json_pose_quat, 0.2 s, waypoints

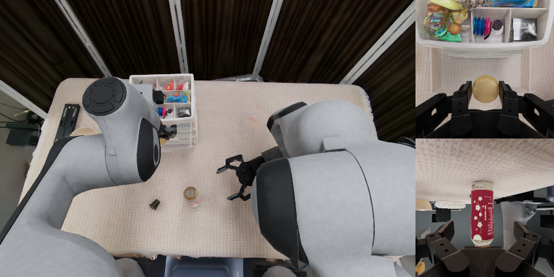R 312 -64 93, -39 88 -28, -91 -40 0, 85. L 422 137 236, 20 -2 -98, 7 -100 3, 39. Camera 176 -26 847, 37 3 -93, 4 -100 -1
{"right": {"position": [0.312, -0.064, 0.093], "rotation": [0.326, -0.671, 0.437, 0.503], "gripper": 0.085}, "left": {"position": [0.422, 0.137, 0.236], "rotation": [0.013, 0.994, 0.035, 0.099], "gripper": 0.039}}

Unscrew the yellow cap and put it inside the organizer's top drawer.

{"right": {"position": [0.308, -0.080, 0.117], "rotation": [0.330, -0.666, 0.430, 0.513]}, "left": {"position": [0.425, 0.140, 0.245], "rotation": [-0.004, 0.994, 0.025, 0.104], "gripper": 0.000}}
